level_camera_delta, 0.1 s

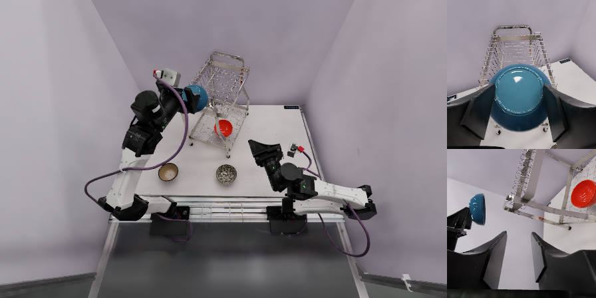R 109 583 375, -23 -4 97, 34 93 12, 35. L -136 444 510, 40 -3 91, 91 0 -40, 70. Camera 982, -1 86 52, 100 2 0

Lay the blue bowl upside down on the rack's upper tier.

R500500500500500500501 L509499525501500499490
